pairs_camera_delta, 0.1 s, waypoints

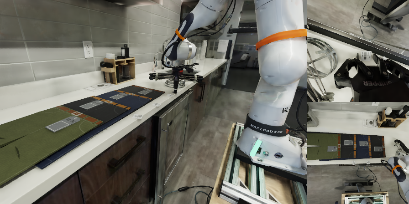R 157 -79 1043, -2 92 38, -20 37 -91, 58. Camera 523, 3 -93 -37

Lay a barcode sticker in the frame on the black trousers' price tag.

position x=-2 y=+3 z=-1 rotation rx=-0.1 ry=-0.5 rz=+0.3 grip=+1
